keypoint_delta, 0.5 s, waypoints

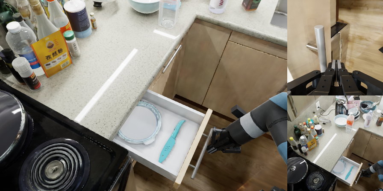R 243 739 283, -54 83 -13, 79 45 -43, 1. Camera 651, 0 82 57, 100 0 0

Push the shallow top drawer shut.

R406511551482485511473485516
